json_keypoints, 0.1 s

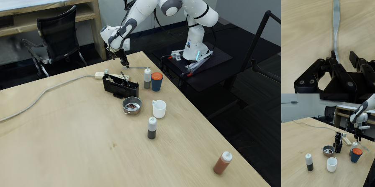R 468 -205 39, -39 21 -90, 47 88 0, 38. Camera 1013 934 964, -36 -61 -70, -86 50 0
{"arm": {"points": [514.8, -230.1, 146.4, 454.5, -230.6, 38.6, 481.8, -179.0, 38.9]}}

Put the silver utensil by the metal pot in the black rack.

{"arm": {"points": [529.3, -241.4, 142.0, 461.8, -238.5, 38.6, 488.9, -187.2, 38.7]}}
